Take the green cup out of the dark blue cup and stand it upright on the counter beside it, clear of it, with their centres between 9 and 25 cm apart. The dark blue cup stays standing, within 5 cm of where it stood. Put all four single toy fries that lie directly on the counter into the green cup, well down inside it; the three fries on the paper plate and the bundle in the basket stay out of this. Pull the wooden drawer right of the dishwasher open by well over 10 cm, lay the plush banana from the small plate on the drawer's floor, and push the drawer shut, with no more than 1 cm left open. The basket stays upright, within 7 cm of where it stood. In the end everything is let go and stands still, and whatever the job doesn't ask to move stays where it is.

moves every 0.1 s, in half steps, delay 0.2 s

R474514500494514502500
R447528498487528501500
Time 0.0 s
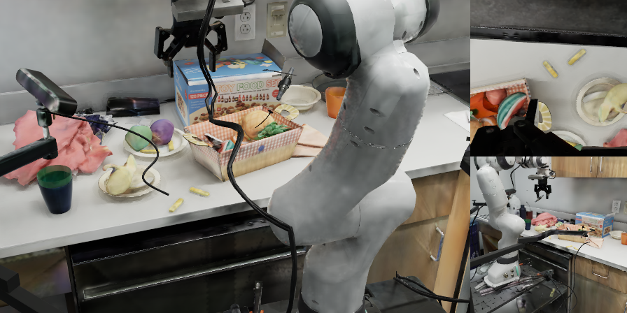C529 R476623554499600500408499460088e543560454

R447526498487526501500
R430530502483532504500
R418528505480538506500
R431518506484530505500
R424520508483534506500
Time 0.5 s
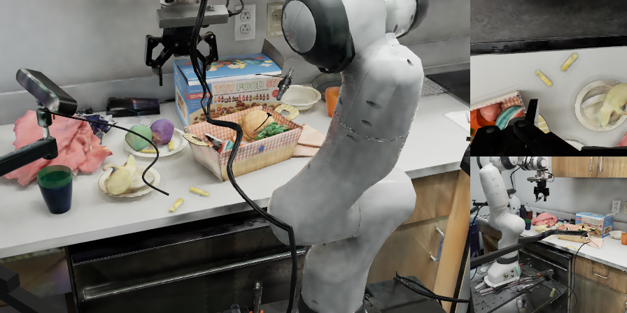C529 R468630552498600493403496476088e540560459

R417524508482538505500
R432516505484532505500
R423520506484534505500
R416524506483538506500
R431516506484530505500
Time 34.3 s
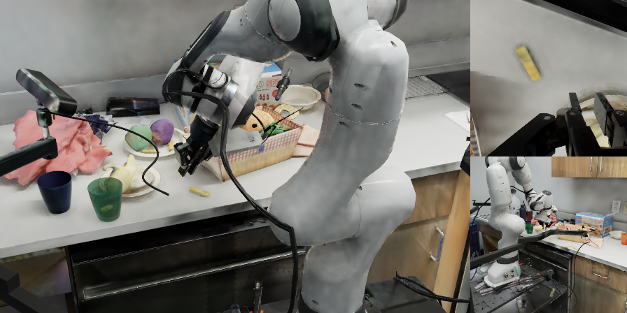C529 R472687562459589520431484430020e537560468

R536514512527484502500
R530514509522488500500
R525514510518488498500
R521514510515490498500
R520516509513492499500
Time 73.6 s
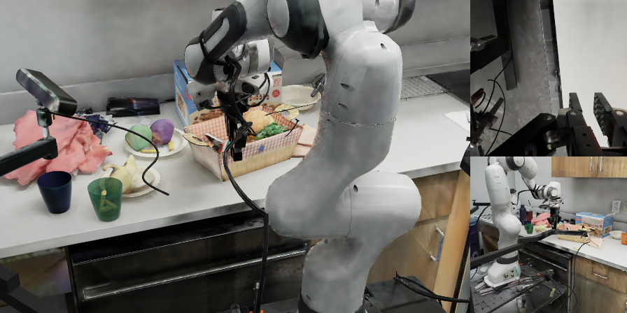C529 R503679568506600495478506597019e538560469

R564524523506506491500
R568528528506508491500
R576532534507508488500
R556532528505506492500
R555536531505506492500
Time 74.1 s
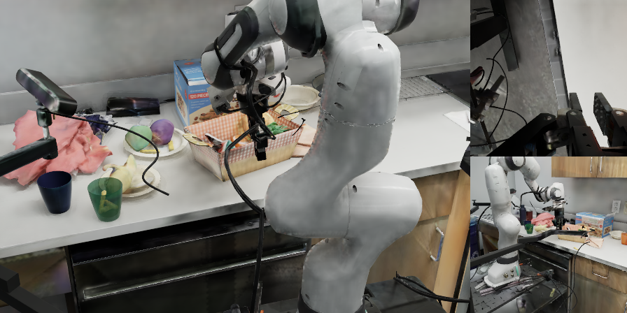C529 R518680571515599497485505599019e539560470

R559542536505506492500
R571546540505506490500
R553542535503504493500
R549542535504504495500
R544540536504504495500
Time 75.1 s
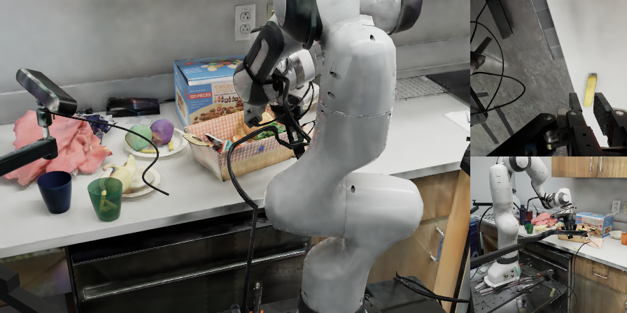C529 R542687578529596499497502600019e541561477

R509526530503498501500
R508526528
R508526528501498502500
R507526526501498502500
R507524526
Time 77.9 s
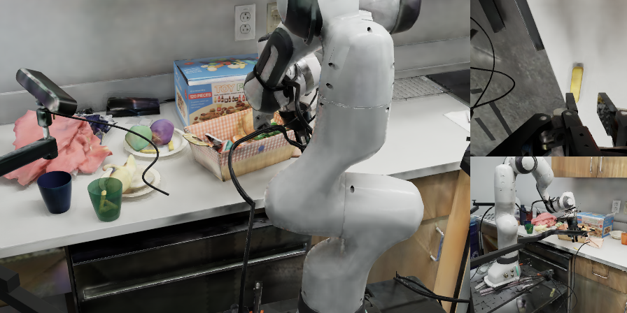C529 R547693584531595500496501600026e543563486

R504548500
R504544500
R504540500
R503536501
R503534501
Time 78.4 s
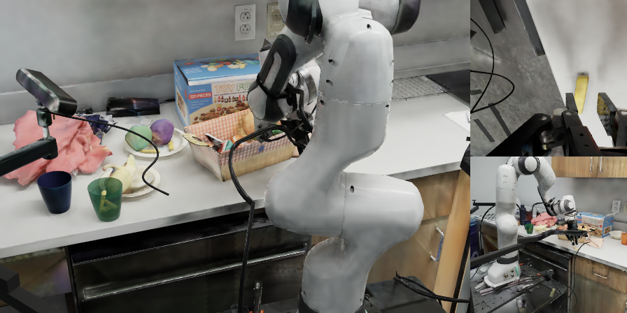C529 R548699584530595500496501600026e544564489

R503532501
R502530499
R502528499
R502524499
R502520499
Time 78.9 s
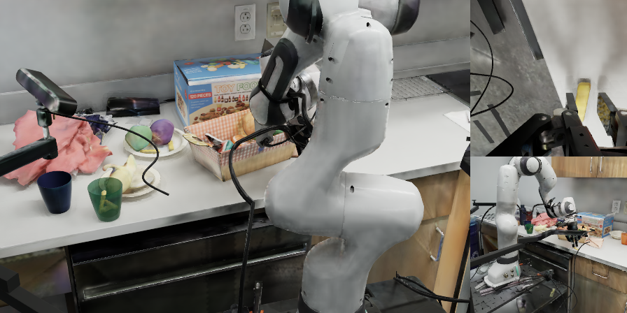C529 R548702584530595500496501600026e544565491

R502518499
R502516499
R501514497
R499510498
R497504499
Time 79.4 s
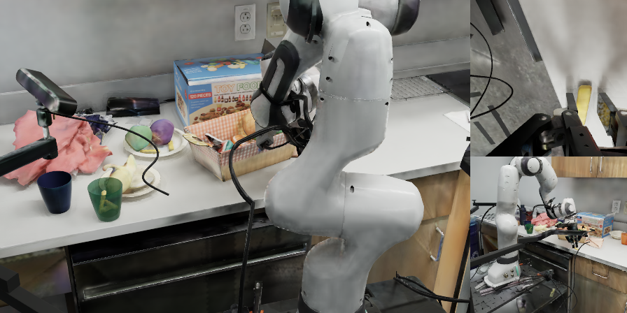C529 R549704584530595500498501600026e545566492

hold
hold
hold
hold
hold
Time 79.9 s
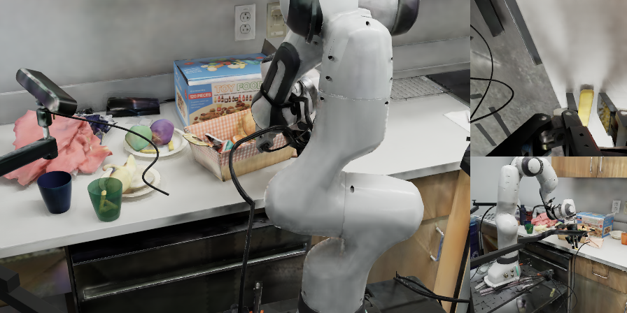C529 R548705584530595500498500600026e545566493

hold
hold
R500498500501500497474
R500498500501500497474
R500498500499500498477
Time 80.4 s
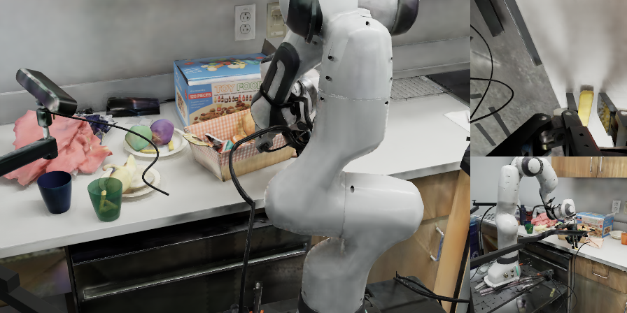C529 R548705584530595500498500600022e545566493

R502498499500500500487
R503498498500502500487
R502498499500502500487
hold
hold
hold
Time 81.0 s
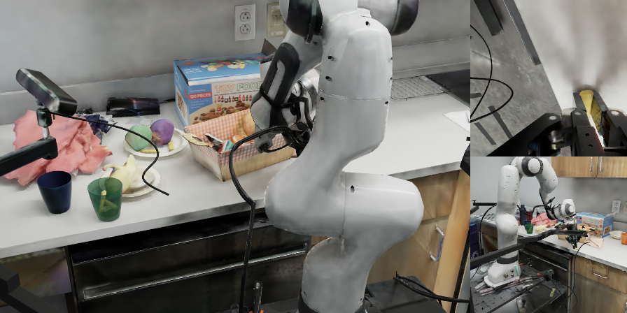C529 R549705584531595501498500600013e544566492

hold
R498468497
R493438493
R481412486
R468400480
R436402467495490510490
R408410456491484520490
R400432450491482523490
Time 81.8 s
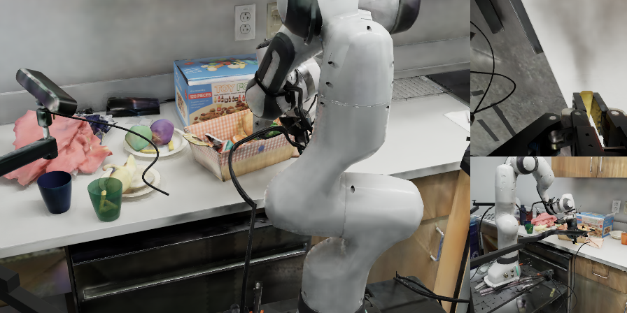C529 R545692583531595501500499600013e543563484

R403452448491482523490
R407470448491484523490
R438486459492488517490
R438488462494488516490
R433488462492488517490
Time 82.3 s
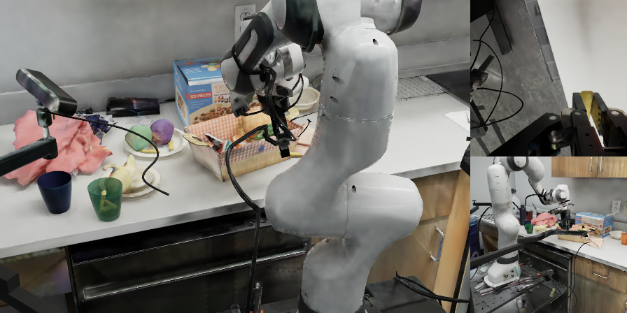C529 R526681576518598500491502600013e540560472

R417484458491486520490
R435486465494488516490
R434486466494488516490
R428488465493486519490
R416488461491486520490
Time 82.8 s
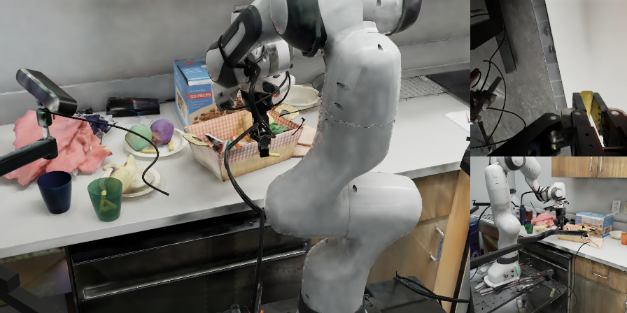C529 R513678571509600498485504599013e539560468

R435490468494488516490
R431490470494488516490
R427488471495488518490
R413488468494486520490
R432490475494488516490
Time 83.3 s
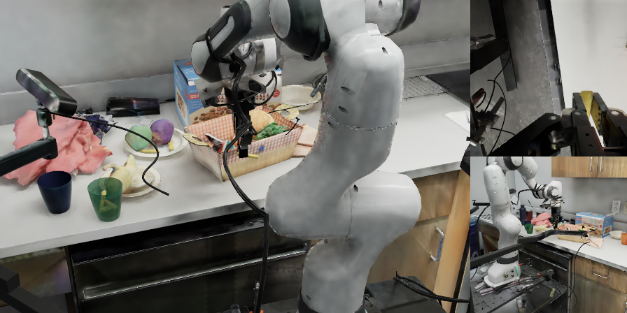C529 R499676566500600495479505598013e538560466

R430490476494488516490
R424490477493488519490
R409490477492486521490
R428492484494488516490
R424494485494488516490
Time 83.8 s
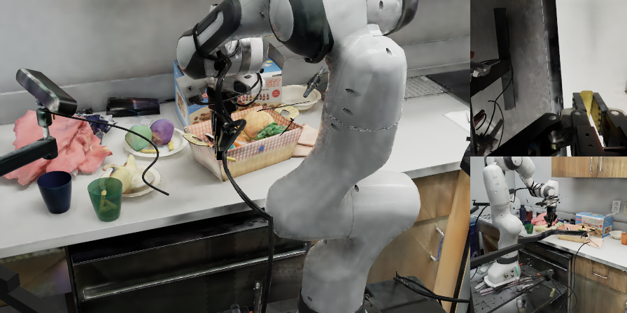C529 R486675561491599493472505596013e538560465

R417496484493488519490
R403496481491486523490
R423500490493488519490
R419502492493488519490
R412502492493488519490
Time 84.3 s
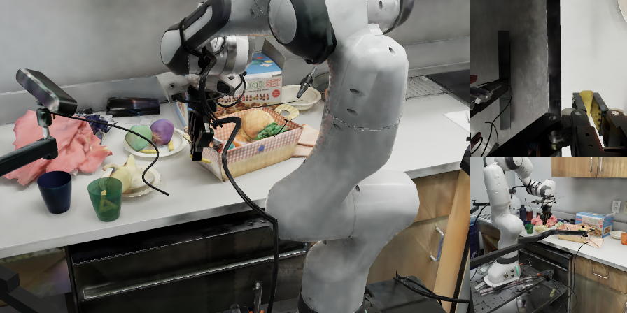C529 R473673556484598490467504594013e537560465

R399502491492488521490
R419504495493490519490
R415506497494490520490
R411506498495490522490
R397506495493488523490
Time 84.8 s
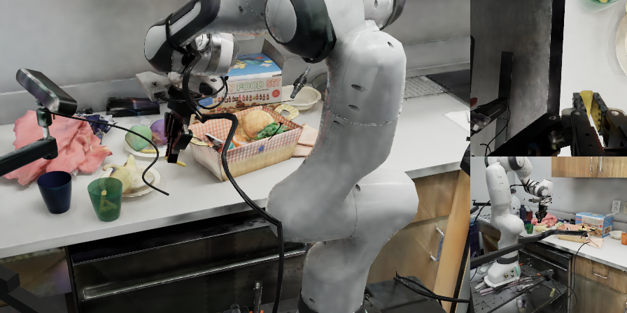C529 R459672552475596485460504592013e535560469

R416508499496490519490
R419508499495490518490
R423510502496492517490
R423508502497492518490
R427508501496492517490
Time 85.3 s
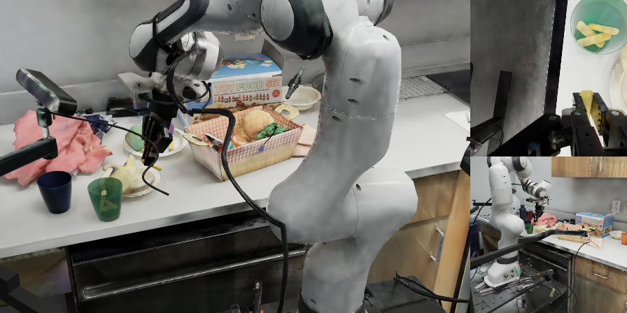C529 R446673549468593481455503589013e533561473

R440508503496494517490
R448506507497494514490
R456506509499496513490
R459506510498496511490
R460506509498496511490
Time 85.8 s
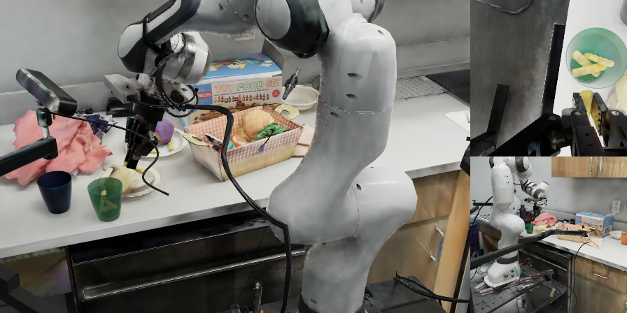C529 R439673547464591478452502588013e531562476

R460506509498498511490
R460506509498498511490
R462506508499498510490
R469506510499498510490
R474506512499498510490
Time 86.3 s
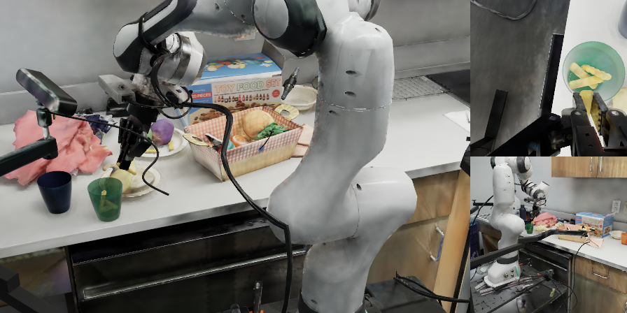C529 R435673546463590477451502587013e530562477

R480506513500500507490
R481504515500500507490
R483504514500500507490
R481504512500500507490
R485506510
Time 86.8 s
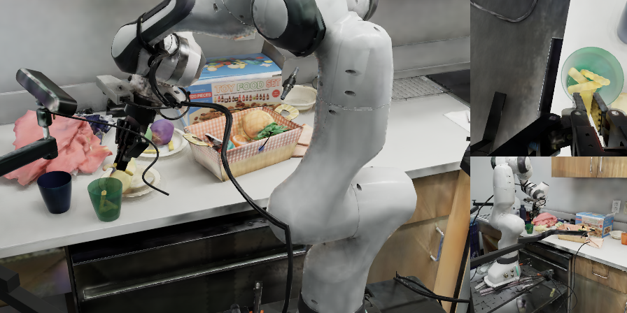C529 R434673546462589477450501587013e530563478

R489504509
R494502506
hold
hold
R504498500
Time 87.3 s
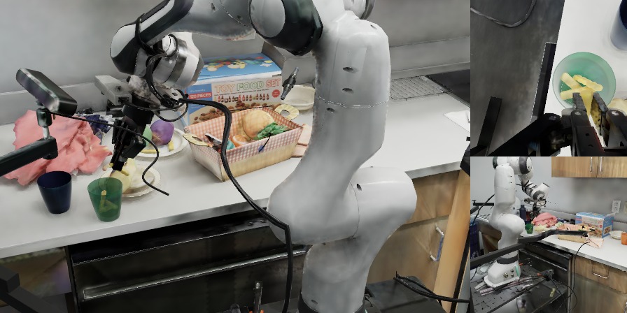C529 R432674547459588477450500587013e529563480

R504498500
R504498500
R503498498
R503498498
R503498498
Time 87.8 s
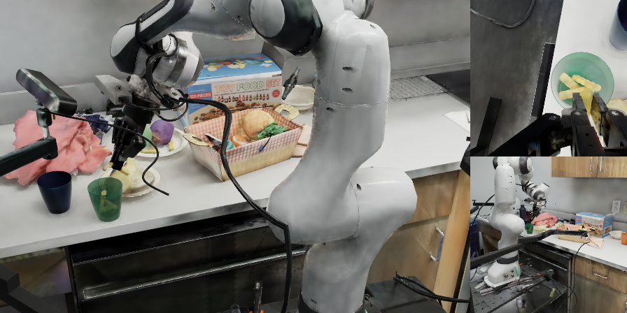C529 R432674547459588477450500587013e529563481

R503498498
R503498498
R477500491
R454502484
R448526486
R449548490
R463552498
R475558502
R483554506
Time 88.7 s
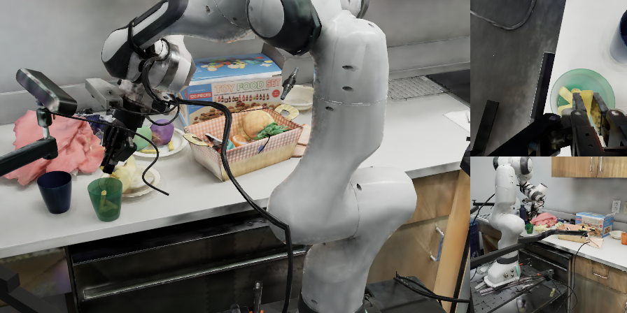C529 R426677545459588477449498586013e527564482

R487548506
R488542503
R489536502
R488532500
R490530499
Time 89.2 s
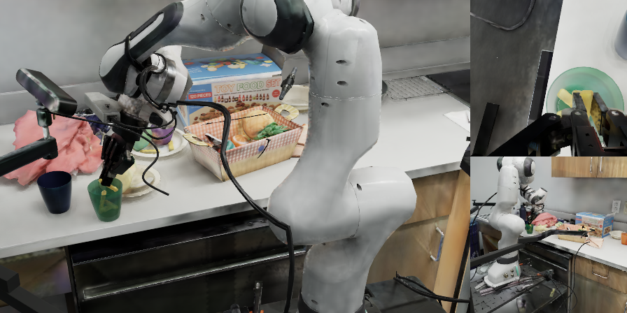C529 R425684545459588476450500587013e525566487

R491528501
R493528500
R493530500
R493526500
R493520497
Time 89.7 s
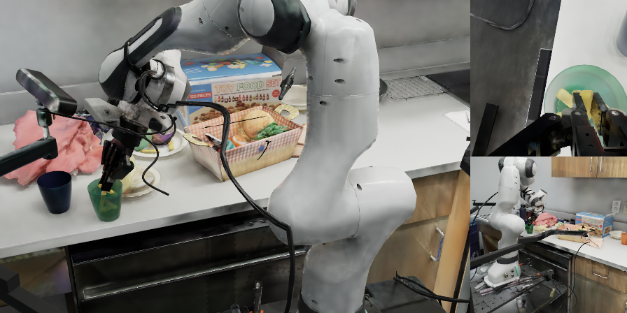C529 R425687545458588476451500587013e524567489

R493516497
R494512499
R494512499
R494512499
R494512499
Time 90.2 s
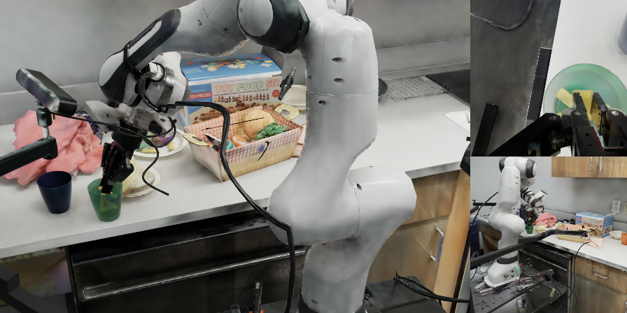C529 R424688545458588476451500587013e524568490

R498510501
R502506503
R503502505
R503500505
hold
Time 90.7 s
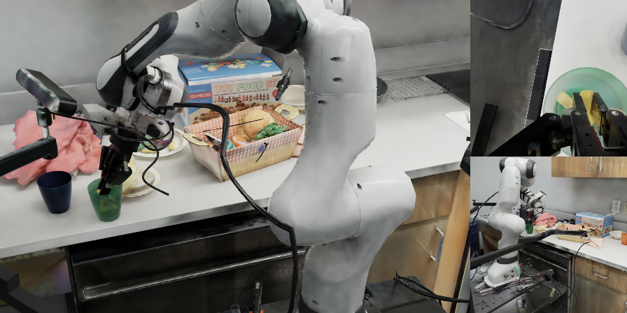C529 R424690545459588477450500587013e523568491

hold
hold
hold
hold
hold
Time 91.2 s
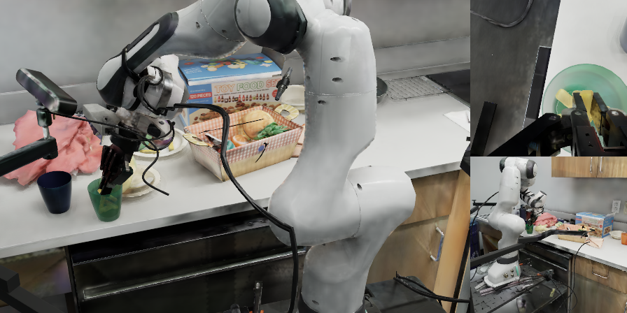C529 R424690545459588477450499587013e523568491

hold
R499500498499500498514
R499500498499500498508
R499500498497500499508
hold
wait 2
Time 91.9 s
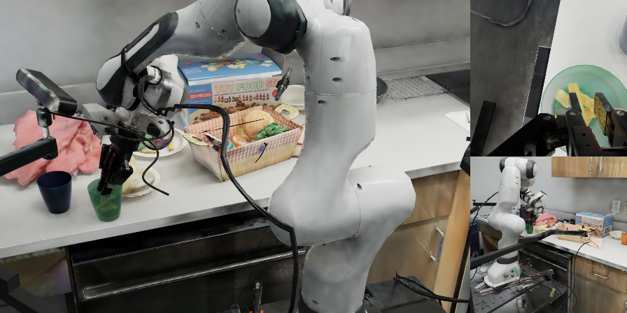C529 R424690546459588477450499586020e523568491

hold
hold
hold
hold
R502468499
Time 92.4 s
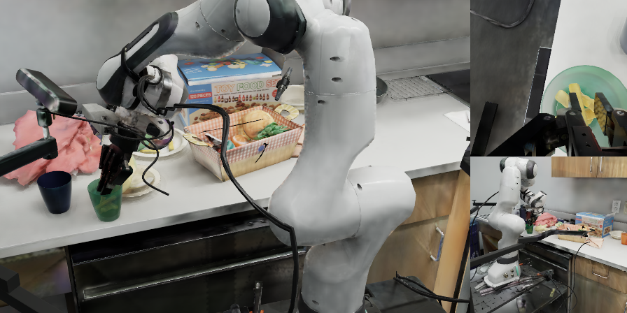C529 R423690545460588476450500586020e523568491

R503438501
R534422502500500496500
R569416504501498490500
R598436501500498486500
R612460500499498484500
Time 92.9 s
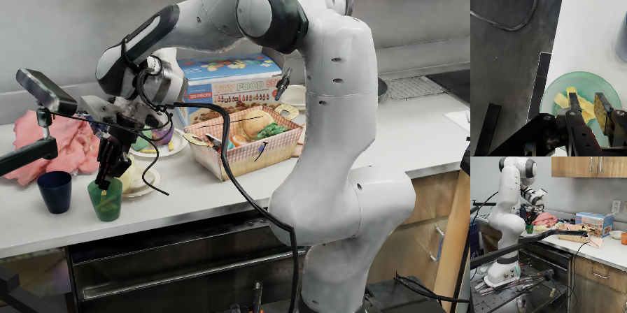C529 R425683546461588474449503586020e525567488

R617482497496498483500
R592496491499500487500
R590500492500498488500
R593500490499498487500
R606500492498496485500
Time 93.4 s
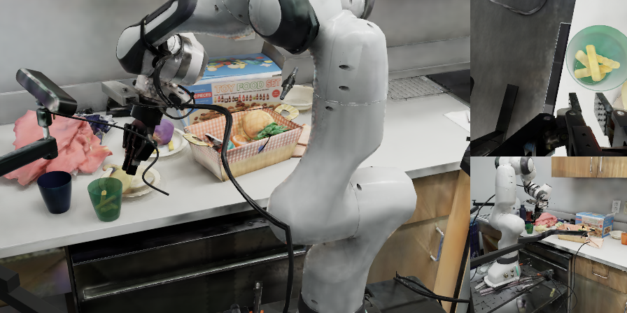C529 R441677548469590471449510585020e530564482

R587498492501496490500
R588498494501496490500
R594500492500494488500
R604502493499494487500
R583502492499494491500
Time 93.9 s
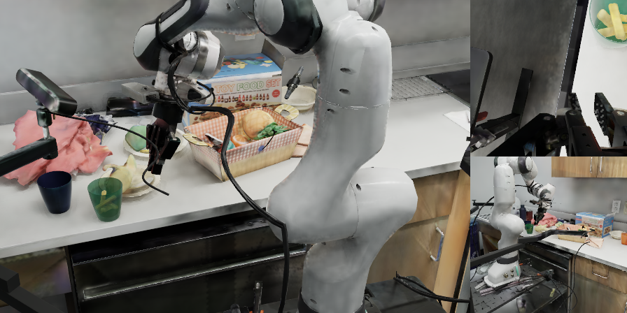C529 R456678549477592468450517585020e532563480

R584504494505496497500
R588506496511496502500
R602508497515496502500
R582506495515498502500
R583508497518498503500
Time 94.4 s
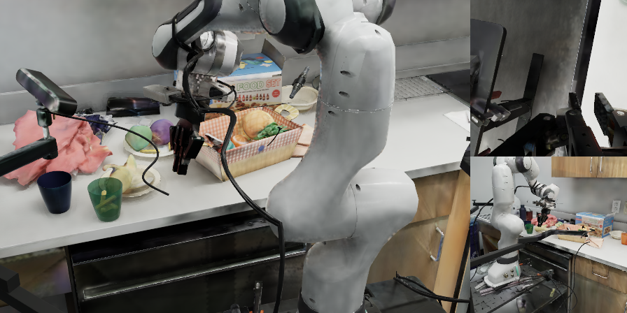C529 R471679550481593467450520585020e535562477

R587514499519498504500
R599518503522498505500
R581516501518498505500
R584516501519498504500
R585516503519498504500
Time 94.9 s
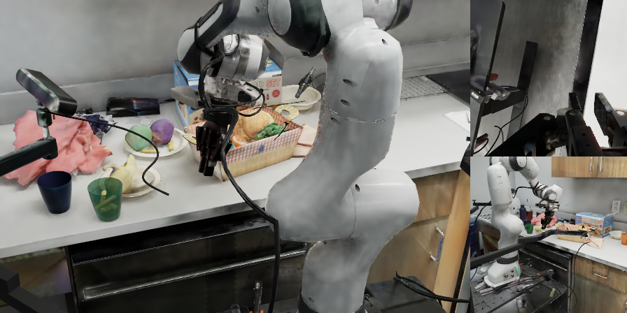C529 R487681552479594474452513587020e539560470

R596520505522500505500
R578516500518498503500
R581516501518498503500
R582516502519498504500
R594518506521498503500
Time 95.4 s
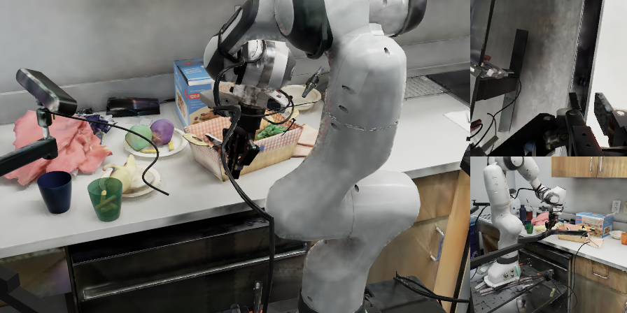C529 R500684555477595481453506588020e541560466

R577514501518498503500
R578516500518498503500
R582516502518498503500
R593518505521500503500
R575514499518500503500
